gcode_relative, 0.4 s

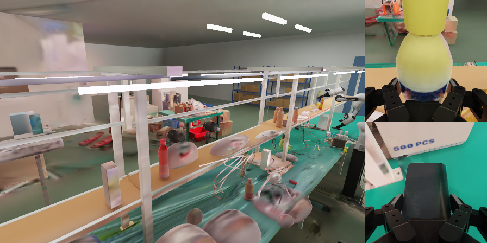R 430 -385 68, 60 -22 -77, -35 -94 0, 72. L 642 248 661, 87 -5 -50, -5 -100 0, 65. Camera -288 3945 1160, 73 -63 -27, -66 -75 0

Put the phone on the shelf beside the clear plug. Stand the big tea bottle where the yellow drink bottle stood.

T1 G91 G1 X-35.5 Y73.7 Z14.2 A-1.8 B-2.9 C1.0 S32.3
T2 G91 G1 X-14.0 Y84.6 Z1.1 A0.0 B-0.1 C0.2 S25.1
